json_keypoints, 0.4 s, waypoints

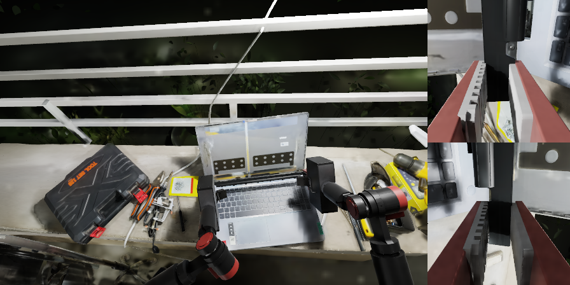R 601 -152 81, 60 12 -79, 78 15 61, 12. L 540 169 76, 71 14 -68, -67 -13 -73, 12. Camera 255 42 844, 51 15 -85, 10 -99 -11
{"right": {"points": [528.5, -166.4, 175.6, 588.3, -154.8, 71.0, 613.2, -150.1, 90.7]}, "left": {"points": [454.7, 152.2, 158.6, 529.8, 167.3, 64.8, 551.2, 171.5, 88.2]}}

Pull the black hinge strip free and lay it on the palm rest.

{"right": {"points": [433.7, -185.0, 177.8, 486.3, -174.9, 69.9, 503.1, -171.8, 80.3]}, "left": {"points": [358.1, 132.3, 162.3, 426.4, 146.9, 64.2, 441.4, 149.7, 77.1]}}
